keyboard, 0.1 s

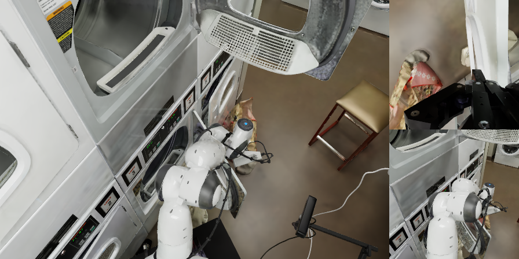R 209 1353 675, -1 100 4, -95 0 -31, 0. Camera 2260, 0 84 54, 100 0 0

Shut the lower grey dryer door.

> f5
